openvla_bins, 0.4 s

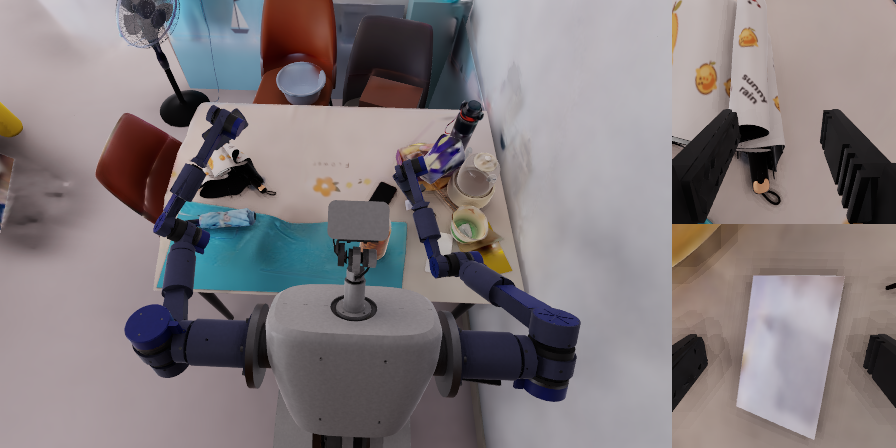R 316 -96 1484, 37 27 89, 45 78 -43, 71. L -382 -318 1358, -8 0 100, 77 -63 7, 36. Camera 1286, 0 -48 -88

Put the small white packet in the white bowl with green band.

128 129 132 128 128 128 223 128 128 128 128 128 128 111
